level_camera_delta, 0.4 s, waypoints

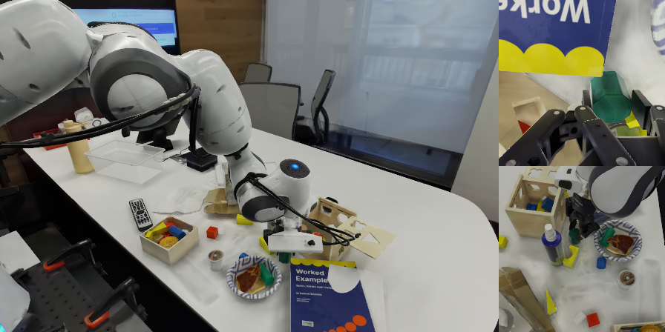R 102 630 683, 1 97 25, -100 0 4, 44. Camera 669, -1 44 90, 100 1 0

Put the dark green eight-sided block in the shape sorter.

R501501500499500500456
